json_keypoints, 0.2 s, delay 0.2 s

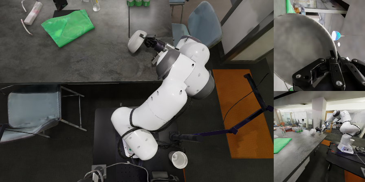R 608 -81 166, 45 86 24, -12 -21 97, 6. Camera -14 -14 903, 31 -2 -95, -6 -100 0
{"arm": {"points": [553.8, -184.0, 136.9, 609.5, -78.2, 153.3, 606.4, -83.7, 178.4]}}

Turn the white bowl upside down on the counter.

{"arm": {"points": [551.8, -189.0, 129.2, 604.3, -82.2, 147.6, 602.2, -86.6, 167.5]}}
